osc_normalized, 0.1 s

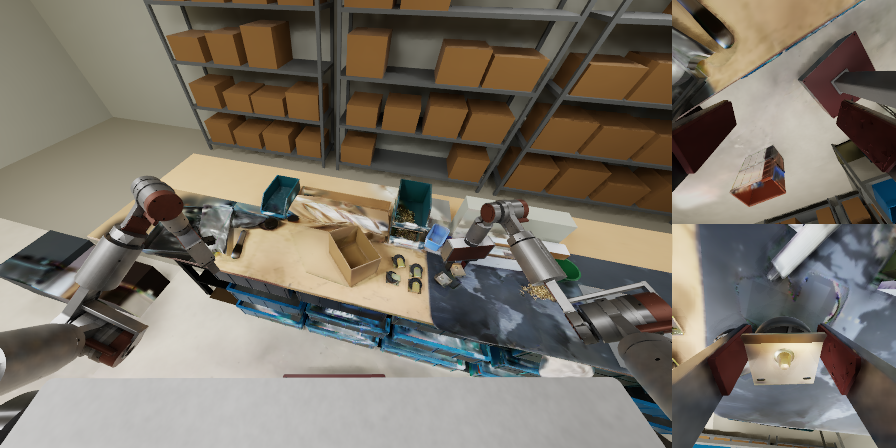R 536 -477 52, -2 -3 -100, 8 -100 3, 51. L 465 409 199, -1 -4 -100, -69 -72 4, 84. Base. Camera 63 0 830, 67 -1 -74, 0 -100 1

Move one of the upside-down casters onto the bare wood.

[-0.004, 0.034, 0.025, -0.018, -0.109, -0.016, 0.76, 0.000, 0.000, 0.000, 0.000, 0.000, 0.000, -1.00, 0.000, 0.000, 0.000]
